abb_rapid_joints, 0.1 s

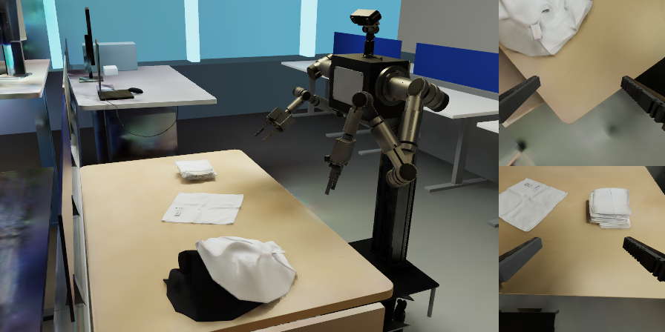R joints 63 -69 -69 -139 27 64 2, 393 -400 205, 79 -1 -62, 1 -100 3, 92. L joints -118 -66 117 -137 -35 130 -5, 476 400 255, 29 1 -96, -67 -71 -21, 92. Torso joints 647. Base. Head 0 34. Camera 1263 1645 862, -35 -87 -34, -93 37 0
T_ROB_R: MoveAbsJ [63.4,-68.5,-69.0,-139.3,27.4,64.0,2.2], vmax, fine, tool0;
T_ROB_R: g_MoveTo 92.0;
T_ROB_L: MoveAbsJ [-118.5,-65.9,117.4,-136.5,-35.4,130.4,-5.2], vmax, fine, tool0;
T_ROB_L: g_MoveTo 92.0;
Set_torso [647.4];
Set_base [0.0,0.0,0.0];
Set_head [0.0,33.7];

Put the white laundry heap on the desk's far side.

Set_base [9.6,-2.9,0.0];
